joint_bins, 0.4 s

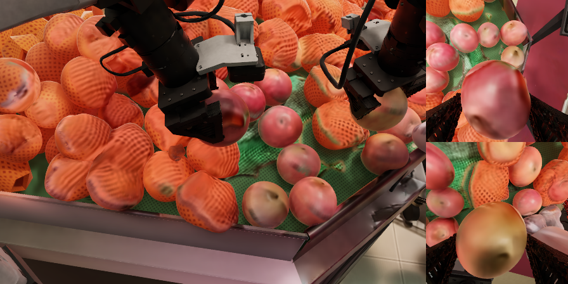R joints 12 96 85 -71 7 -15, 327 -224 166, 15 -9 -98, 43 -89 15, 86. L joints -36 90 85 -66 16 42, 251 37 204, 7 -40 -91, -99 -16 -1, 83. Camera -77 -1 548, 63 7 -78, 8 -100 -3

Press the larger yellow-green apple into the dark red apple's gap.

114 159 166 133 122 78 205 104 162 160 130 122 91 196
